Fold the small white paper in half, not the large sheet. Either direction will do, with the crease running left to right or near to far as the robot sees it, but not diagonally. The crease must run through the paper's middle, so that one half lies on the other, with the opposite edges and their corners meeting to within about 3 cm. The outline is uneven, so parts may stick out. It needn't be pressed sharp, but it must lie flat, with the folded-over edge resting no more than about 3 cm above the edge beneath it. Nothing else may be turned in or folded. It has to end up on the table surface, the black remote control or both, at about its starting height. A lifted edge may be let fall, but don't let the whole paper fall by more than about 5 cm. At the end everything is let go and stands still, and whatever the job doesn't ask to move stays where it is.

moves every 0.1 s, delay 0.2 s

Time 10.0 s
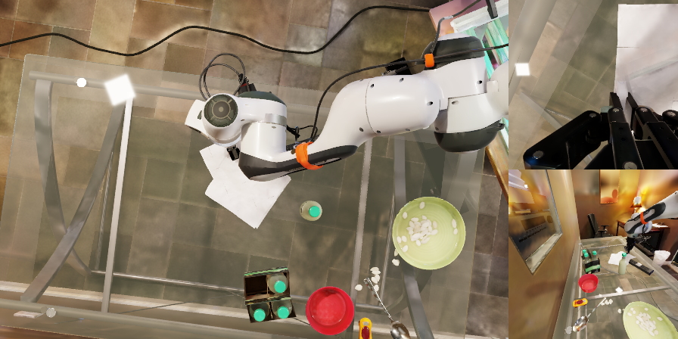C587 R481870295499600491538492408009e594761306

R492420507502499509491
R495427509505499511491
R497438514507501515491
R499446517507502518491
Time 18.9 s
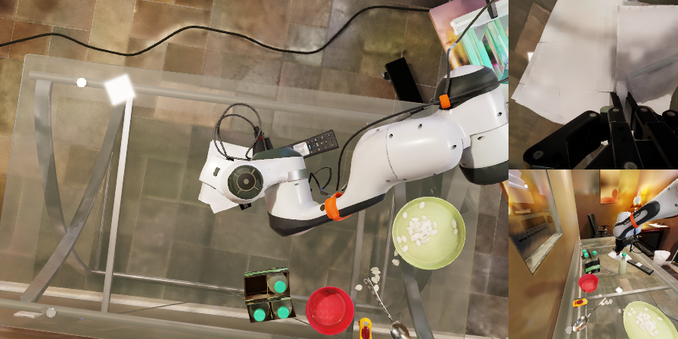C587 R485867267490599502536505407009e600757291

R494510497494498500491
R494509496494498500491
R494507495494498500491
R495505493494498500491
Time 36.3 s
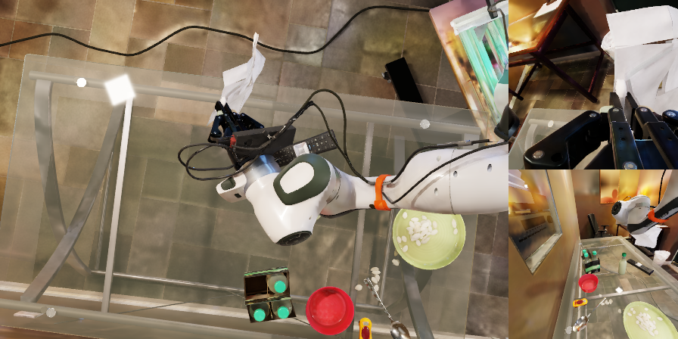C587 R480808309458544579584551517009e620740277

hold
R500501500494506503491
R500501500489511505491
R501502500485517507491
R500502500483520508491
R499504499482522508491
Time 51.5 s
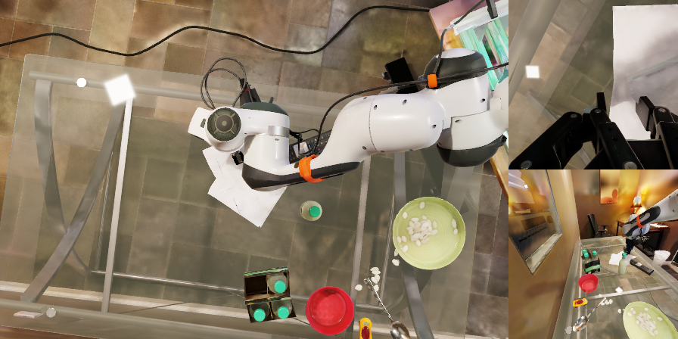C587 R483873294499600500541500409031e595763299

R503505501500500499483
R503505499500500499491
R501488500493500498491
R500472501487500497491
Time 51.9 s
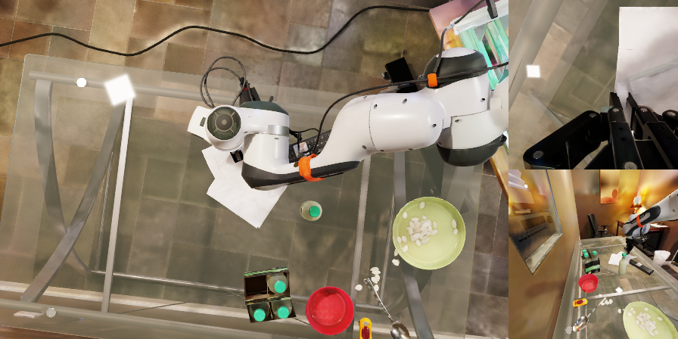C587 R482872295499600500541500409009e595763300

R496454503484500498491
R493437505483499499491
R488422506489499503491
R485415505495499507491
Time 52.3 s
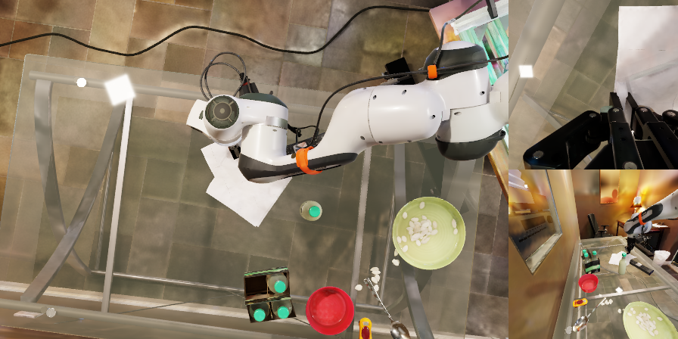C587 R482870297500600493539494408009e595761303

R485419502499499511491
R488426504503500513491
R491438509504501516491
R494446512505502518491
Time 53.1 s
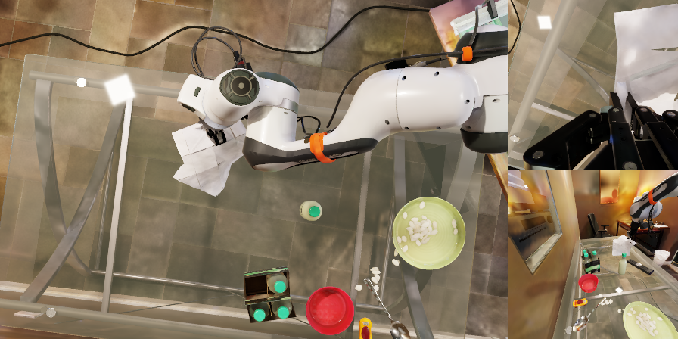C587 R468837302470595494535505407009e602743304

R504461512502502514491
R508472508501501507491
R510480505
R509483505
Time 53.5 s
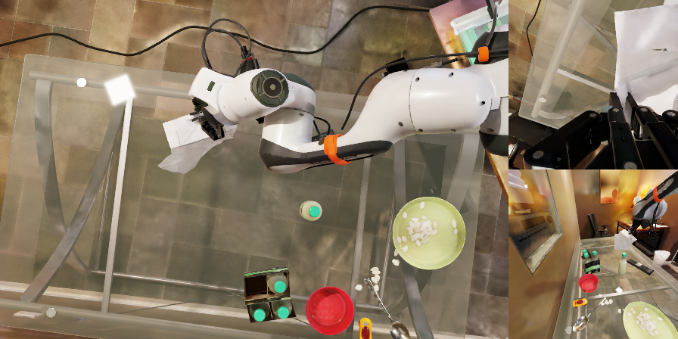C587 R464827305452588498530515406009e607737302

R507484504
R506484504
R505485503
R505490501
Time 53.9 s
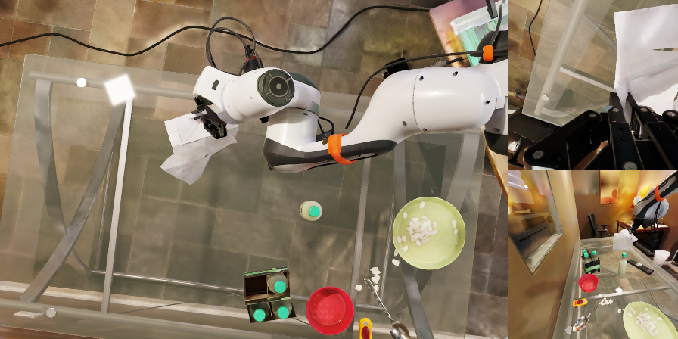C587 R465826306451587499529515405009e608735302

R504495500
R503500500
R501503500
R500503500
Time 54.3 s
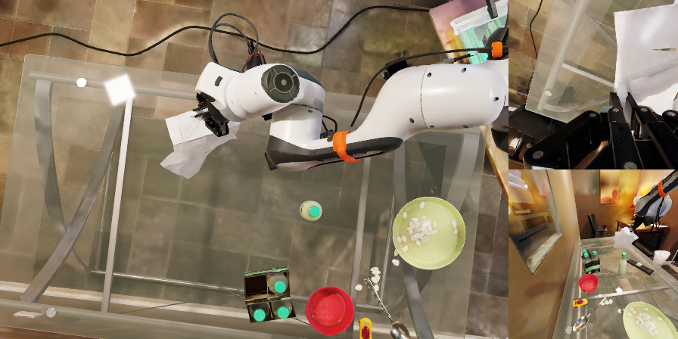C587 R467822306450587499529515405009e610733303

R499502500
R498501500
R497500500
R497500500
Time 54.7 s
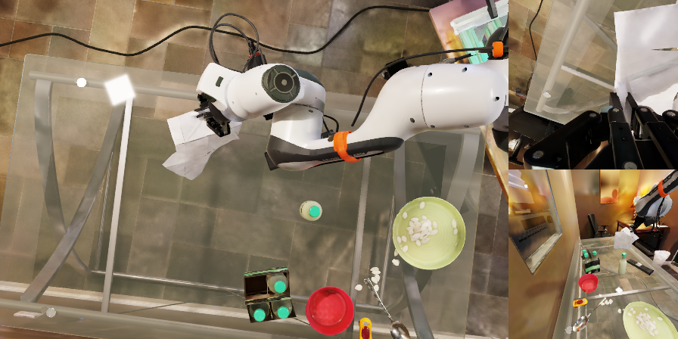C587 R467823306451587498530515406009e610732303

R497500500
R497499500
R497499500
R501508489501501502491
R506516477503502503491
R509523469504503504491
R513527463503503504491
R515528462502503504491
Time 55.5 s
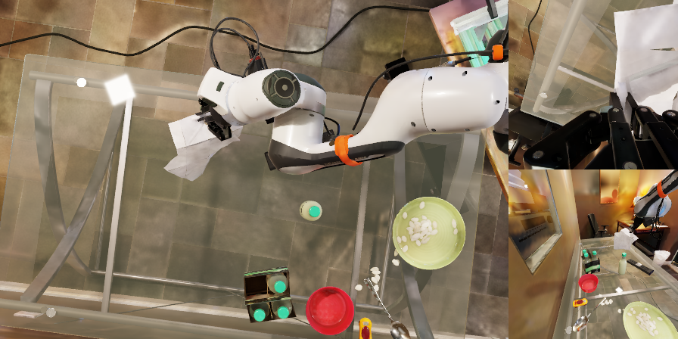C587 R468824303451587499531516406009e611733301

R514524467501504503491
R510516480501504503491
R508513485500503502491
R506511489499502501491
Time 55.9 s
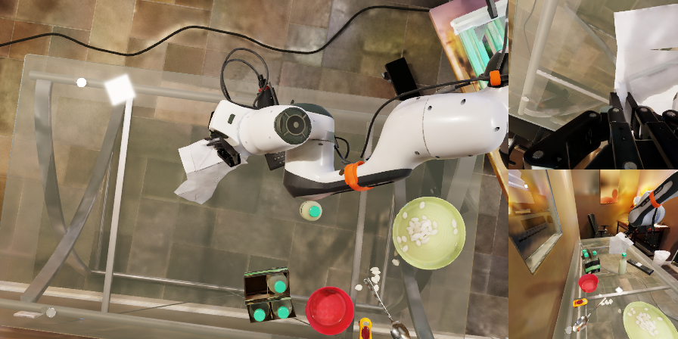C587 R473832290450587501530519407009e613734294

R506511490498502501491
R505511490498502501491
R505511489497502501491
R505510489497502501491
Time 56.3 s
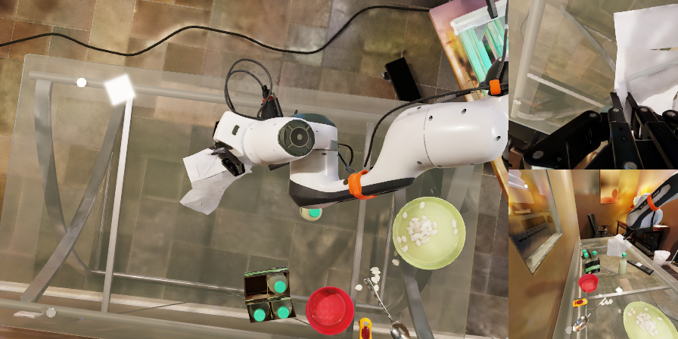C587 R475834286451587501531519407009e613735292

R504510490497502502491
R504509490497502502491
R503509491497503502491
R503508491497503502491
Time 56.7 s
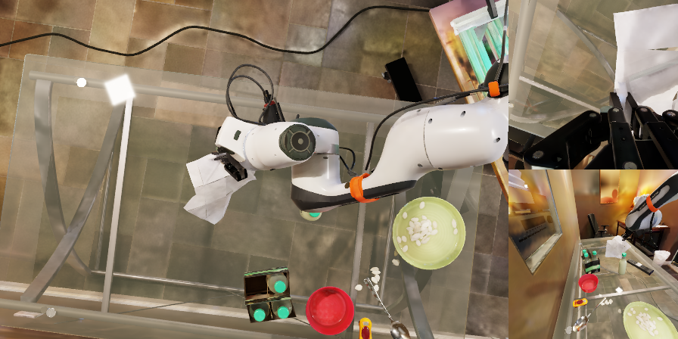C587 R476836283452588500532517407009e613735291

R502507494497503502491
R501506496498503502491
R500505498498503502491
R500504498498503502491
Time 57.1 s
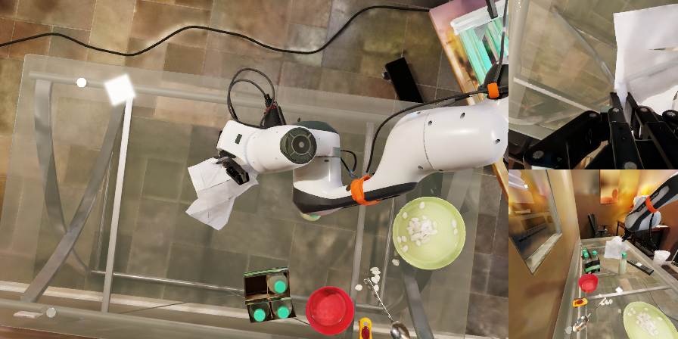C587 R477837281452588499533517407009e613735291

R500504498498503502491
R500504498498503502491
R500504498498502502491
R500503499
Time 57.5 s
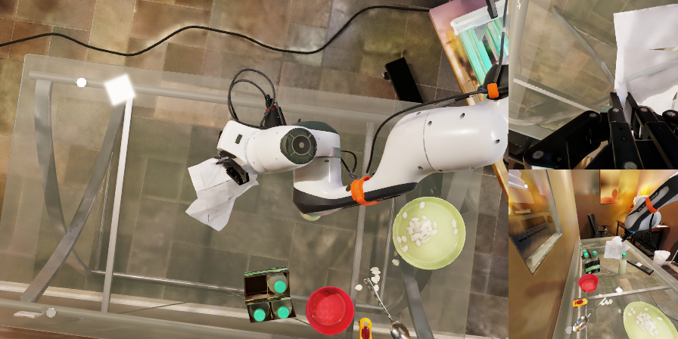C587 R477838281452588499532516407009e613735291

hold
hold
hold
hold
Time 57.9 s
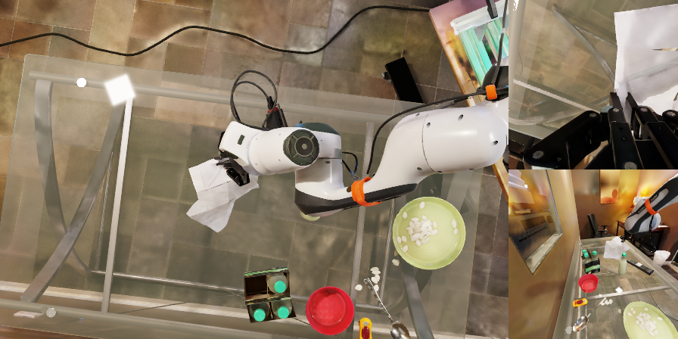C587 R477839280451587499530516406009e613736291

hold
hold
hold
hold
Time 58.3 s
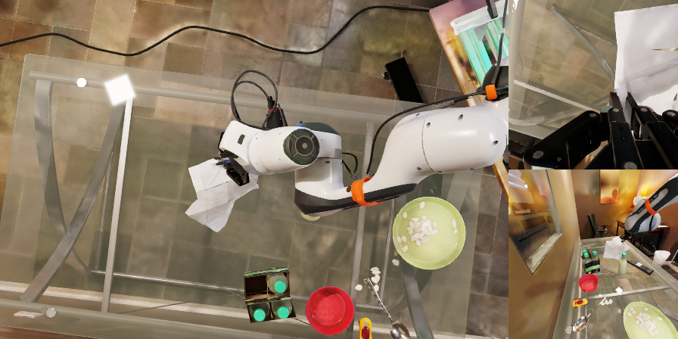C587 R477839280451587499529515406009e613736291

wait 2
R498485505506501495491
R497472510512502489491
R495461514518504486491
R493455515522506486491
R492460514526507489491
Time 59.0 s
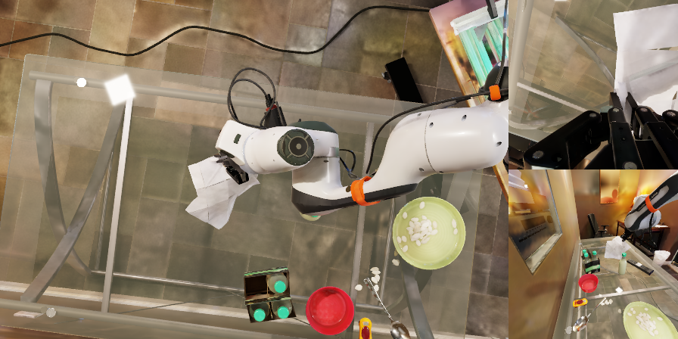C587 R478835282456590502531518407009e614735290

R490468514529507492491
R489474514532507494491
R488476514533507495491
R488482510526506498491
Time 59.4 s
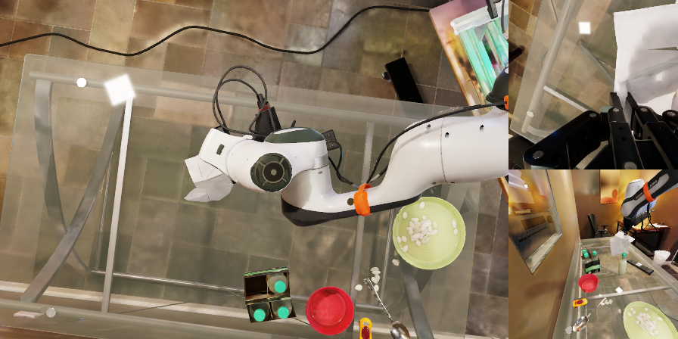C587 R478822285469593522532532411009e614737287

R488488507518505501491
R490492506512504502491
R494493507509504502491
R496492507508504502491
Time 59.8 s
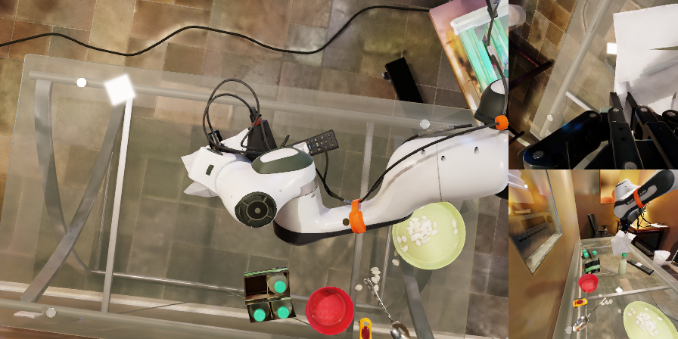C587 R476819287474588539532546417009e611745283

R497491506507504502491
R497493503506503502491
R498496501504502502491
hold
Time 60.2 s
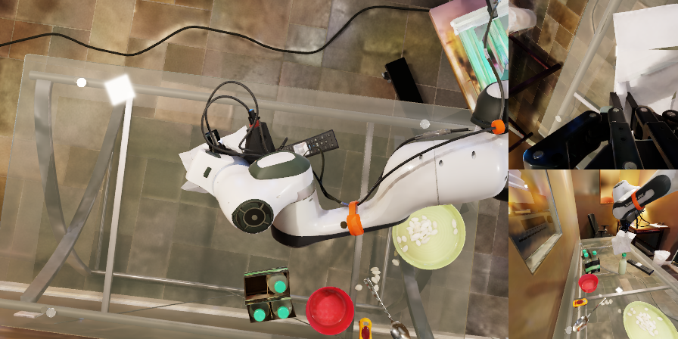C587 R475818288474586544529550419009e610747282

hold
hold
hold
hold
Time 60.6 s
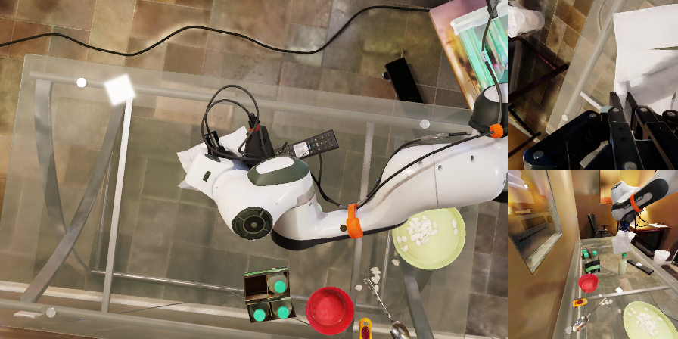C587 R474817288473584547527553420009e610749281

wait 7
R503498497506500502491
R504496493513501505491
R507499487517501507491
R508504482518502508491
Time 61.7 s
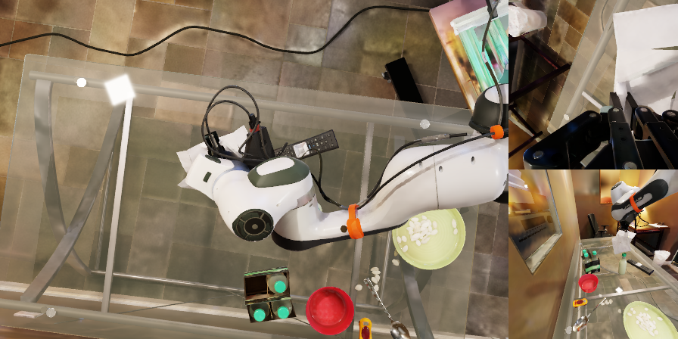C587 R475816288472583549527556421009e610749280

R509516477509501506491
R509524476500500505491
R506527481489499503491
R503526485482498503491
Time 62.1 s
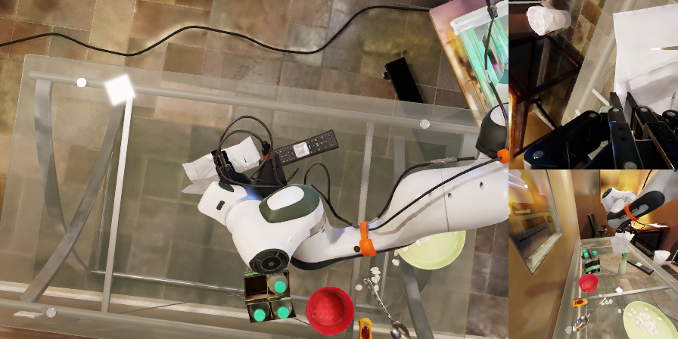C587 R478818281468574559523567429009e614751274

R504526486475497502491
R507525485472496501491
R508517487477496500491
R510514487478495500491
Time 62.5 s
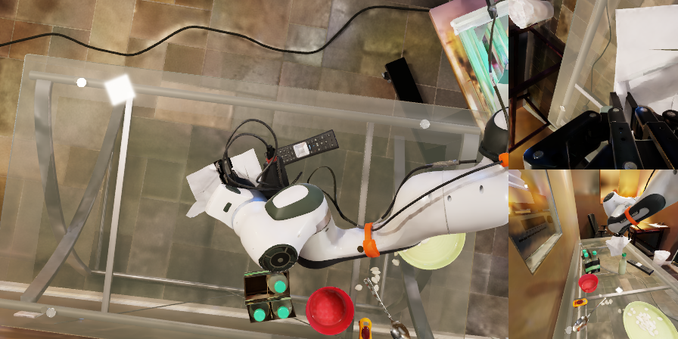C587 R478826276464579549521559422009e616750273

R509513486479494501491
R509513486480494501491
R508510490485495501491
R507507492486495501491
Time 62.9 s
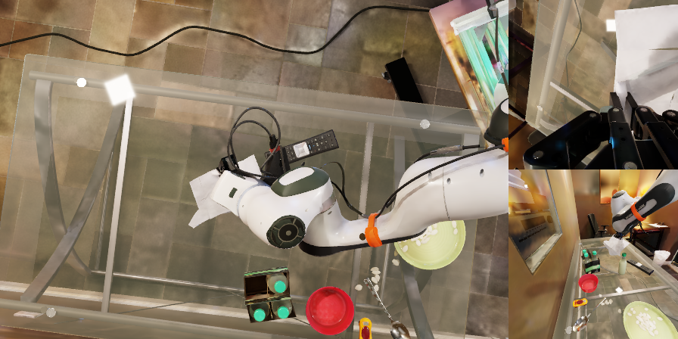C587 R479830273461586533523544413009e617744276

R505506492487495501491
R505506492486495501491
R504506493486496501491
R504505494486496502491
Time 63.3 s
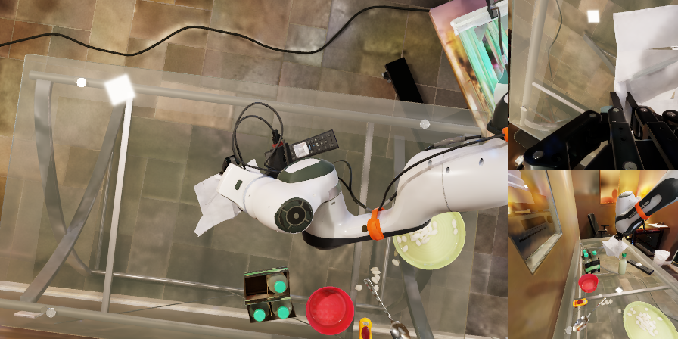C587 R481834271459588523525535410009e618740279

R503503495489496501491
R503500497492497501491
R502498499494497501491
R501497499495498501491
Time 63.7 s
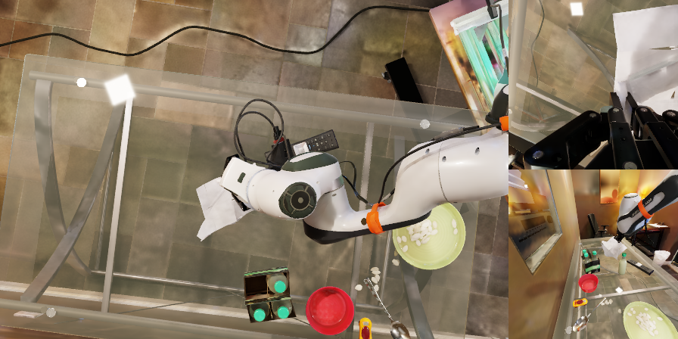C587 R482836269458590514527527407009e617738281

R501497500496498501491
R500497500496498500491
R500497501497499500491
R500498502
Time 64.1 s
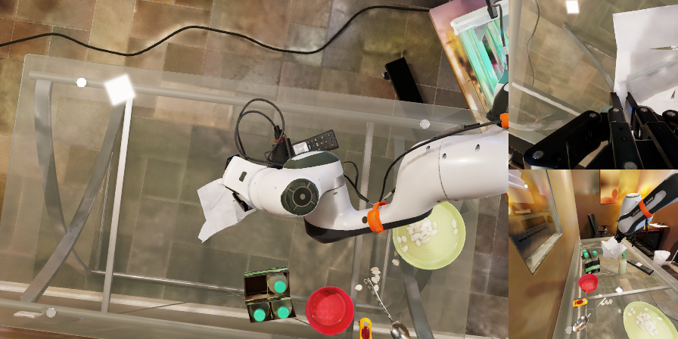C587 R482836269458590511528525407009e618737282

hold
hold
hold
hold
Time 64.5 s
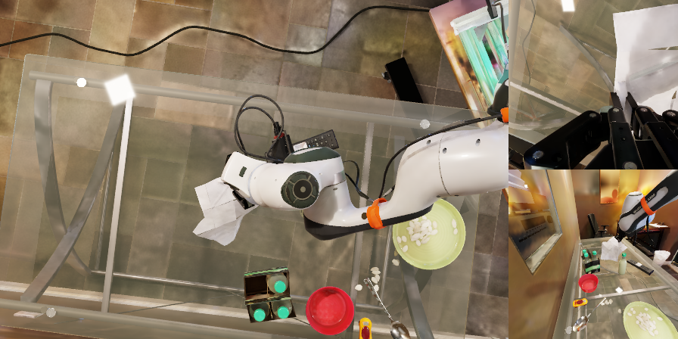C587 R482835269457590509528522407009e618736284

hold
hold
hold
R496497508494498496491
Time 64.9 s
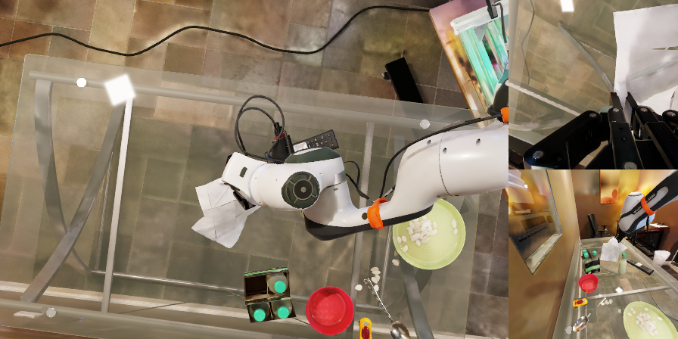C587 R482835269458590509529522407009e617736284

R493495516489495492491
R489491524484493489491
R487485529482492487491
R487484526481491486491
R488486520480491487491
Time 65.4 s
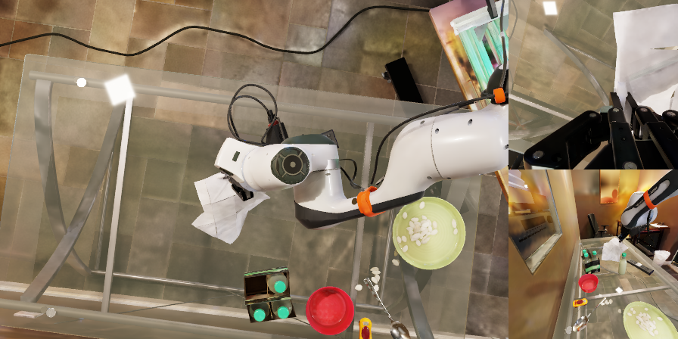C587 R481836273464593497533510406009e614735291

R489492514480491487491
R489497512480492487491
R488502511481492488491
R486506510483493490491
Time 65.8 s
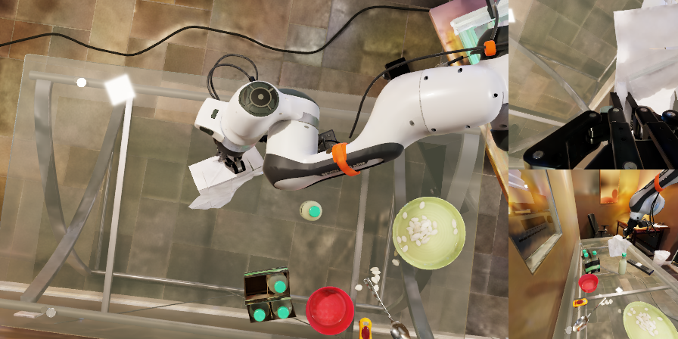C587 R479831282477594475541486410009e608735305

R485510509486494491491
R487511504491496494491
R487511503493497494491
R489509502493497494491
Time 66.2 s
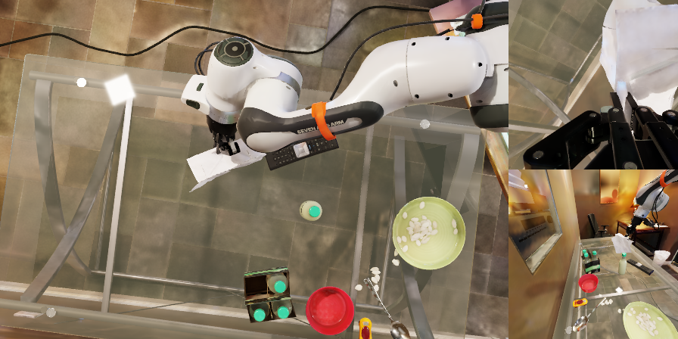C587 R478829286488590457544466417009e603739314

R490508504492497493491
R490508508491496493491
R491509509492497494491
R491510507495498496491
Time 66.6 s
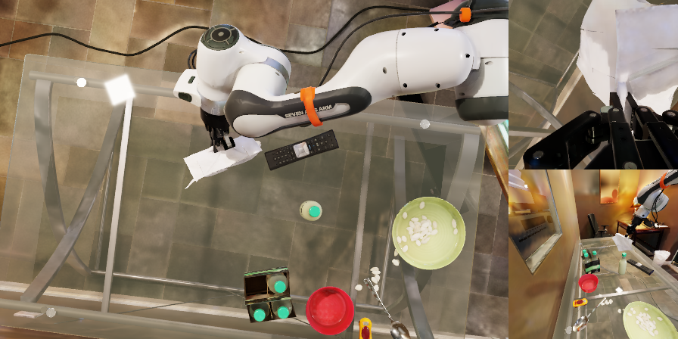C587 R477829287493586450545458421009e599745318

R493511503498499497491
R495510499
R497509497
R498509499500499497491
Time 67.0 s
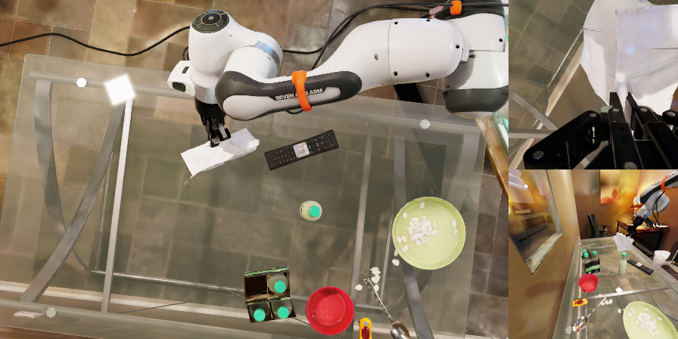C587 R475829289496583445545453424009e596750321

R497507501
R496504502
R496499503
R497496503
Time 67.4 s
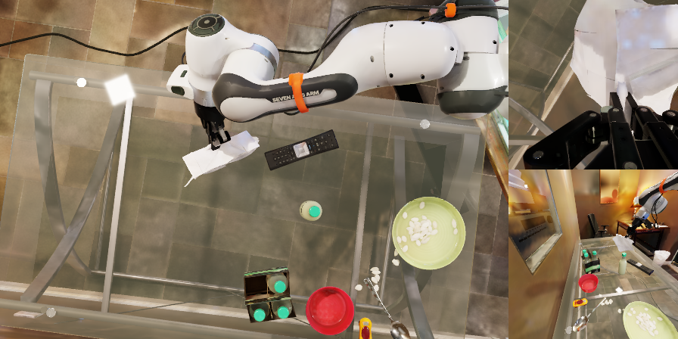C587 R475832288499583444546451426009e594753321

R499495502
R500497501
hold
R502501500
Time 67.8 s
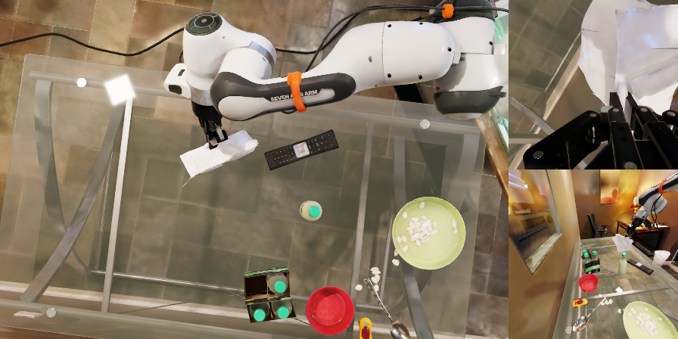C587 R474831288498583445545451425009e594755321

R502502500
R502502500
R502502500
R502501500
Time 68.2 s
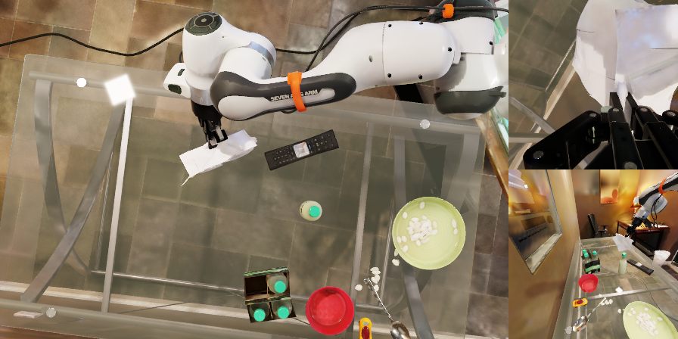C587 R474831288498583445545451425009e594755321

R502501500
R502501500
R502501501
R502501500
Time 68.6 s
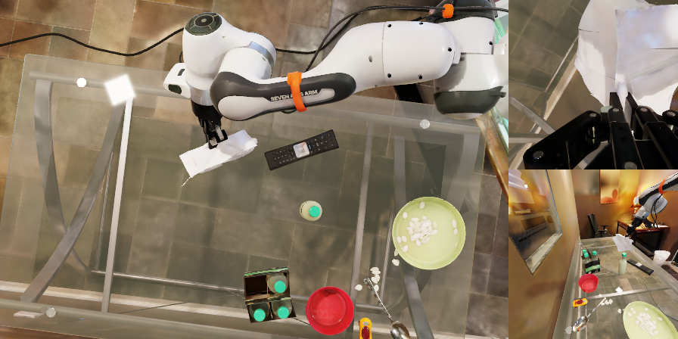C587 R474831288498583445545451425009e594755321

hold
hold
hold
R500498501
R500498501
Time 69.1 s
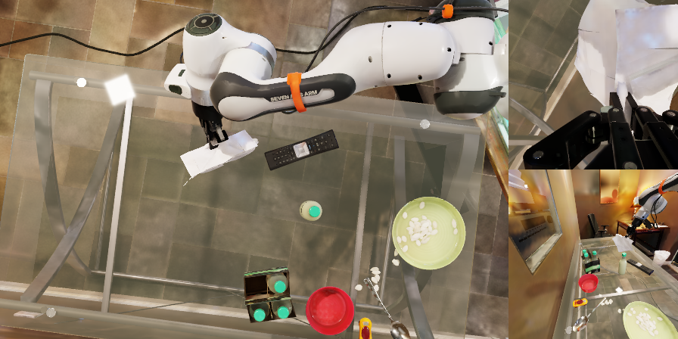C587 R474832288499583445545451425009e594755321

R500498501
R500498501
hold
hold
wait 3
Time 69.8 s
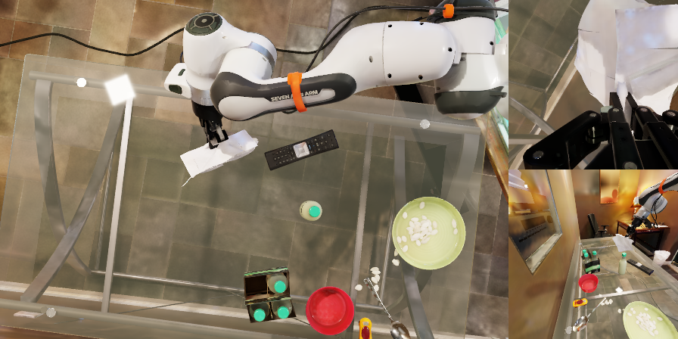C587 R474831288499583445545451425009e594755321

hold
hold
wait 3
R499497502506503505491
R498494505512506510491
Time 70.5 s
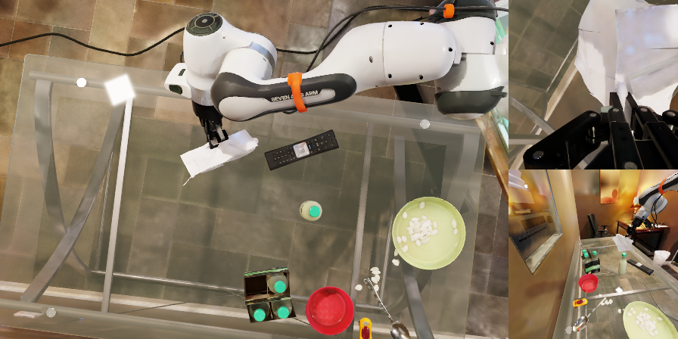C587 R474831289498584445544451425009e594754321

R500490505516507514491
R505486504518508515491
R509486505518508515491
R511488508518509514491
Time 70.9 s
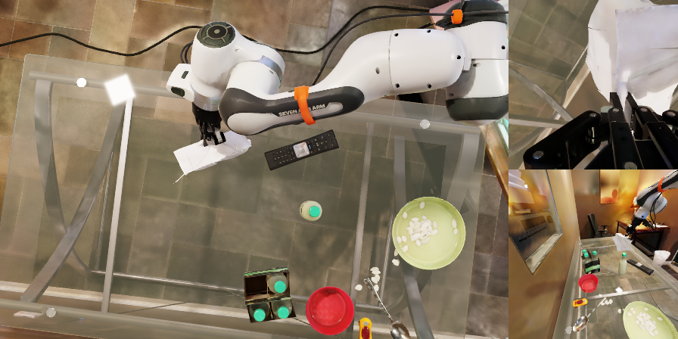C587 R470830290485588456545466417009e598747317

R511490510518511513491
R509491511518511514491
R507491509518511514491
R506490508517511514491
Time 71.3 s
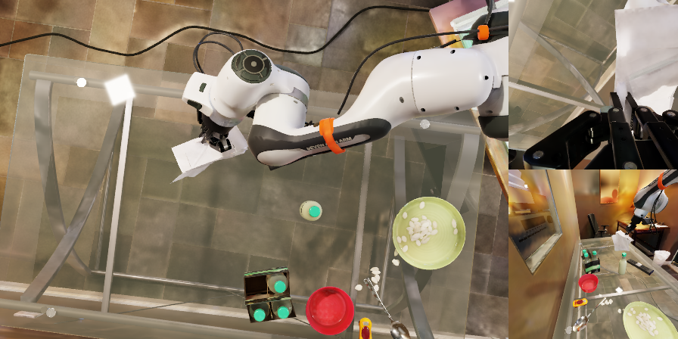C587 R470826292466591476542492409009e606736308

R505493505511509510491
R504497502505506505491
R503499502501504502491
R500498504500503500491
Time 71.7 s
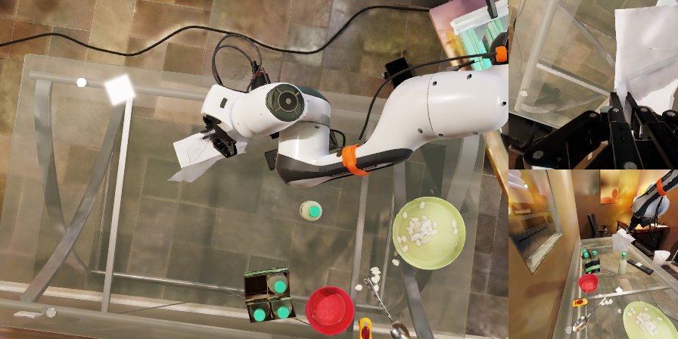C587 R471823294452588495534513407009e612731301

R499498503
R498498500
R499499498
R499500497
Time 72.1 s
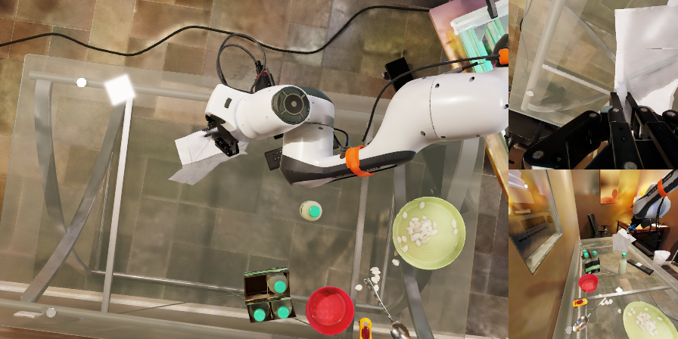C587 R472823295451587497532514406009e613730300

R499500497
R499500498
R499500498
hold
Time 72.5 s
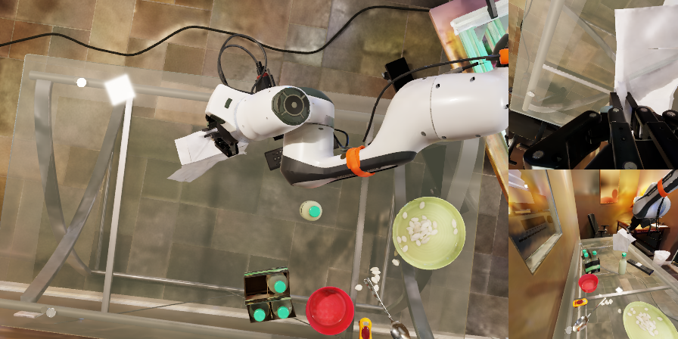C587 R472823295451587497530514406009e614730300

hold
hold
R498500500
R498500500
R498500501
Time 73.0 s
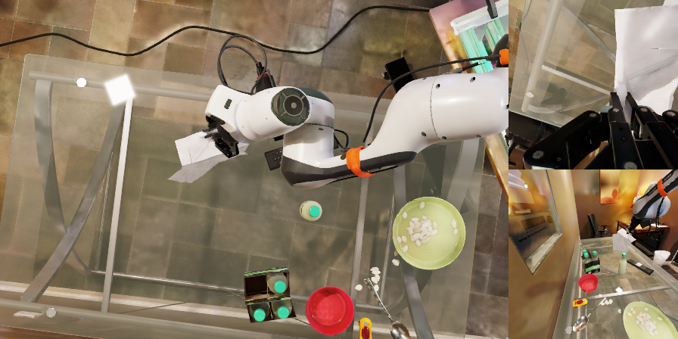C587 R472823294451587497531514406009e614730300

R498501501
R498501501
R498501501
R503510490
R507519479501501501491
R511526471
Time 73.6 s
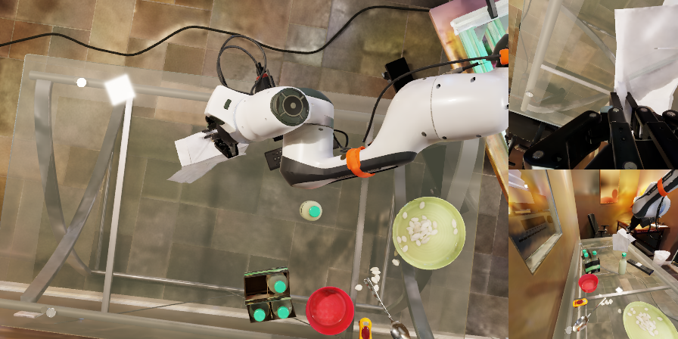C587 R472823294451587497531513406009e614730300

R514529463
R516528461502501502491
R516525464502501503491
R516522466502501502491
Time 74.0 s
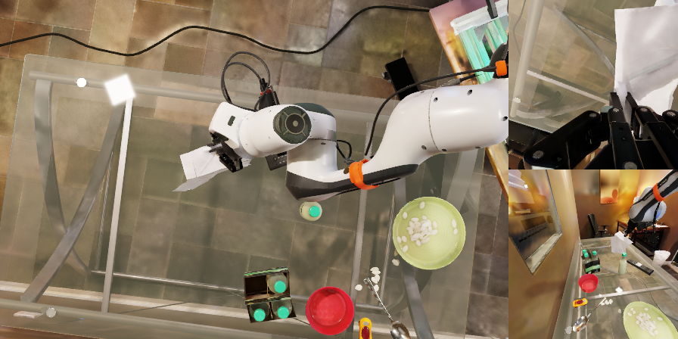C587 R475829285453588496531513406009e614732296

R516521467502500501491
R515519471
R510514480
R509512485502501500491
